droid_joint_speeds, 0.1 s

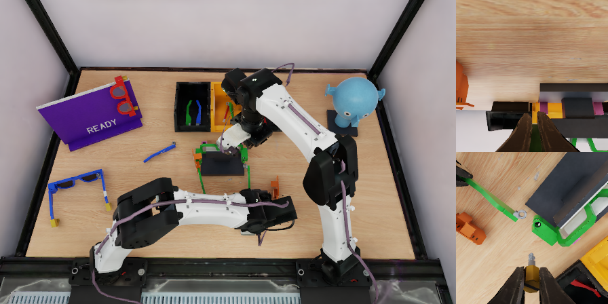R joints 36 119 116 -87 0 -97, 322 -74 168, 0 0 -100, 74 67 1, 12. L joints -75 119 82 -40 -42 108, 214 -80 64, 69 1 -72, -2 100 -1, 6. Camera -164 -6 964, 50 -1 -87, 0 -100 1

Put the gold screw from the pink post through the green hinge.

[0.00, -0.05, -0.36, 0.39, -0.01, 0.03, 1.00, -0.01, -0.02, -0.02, -0.01, 0.01, 0.03, 1.00]
